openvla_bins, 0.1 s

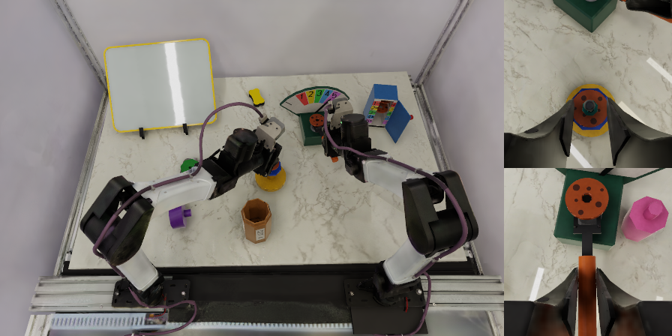R 227 -82 1043, -21 -43 88, 97 -23 11, 18. L 54 -35 970, 61 -34 71, 73 58 -35, 34. Camera 963, -3 -50 -87

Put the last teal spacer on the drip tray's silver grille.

128 128 128 128 128 128 1 128 129 130 127 128 128 104
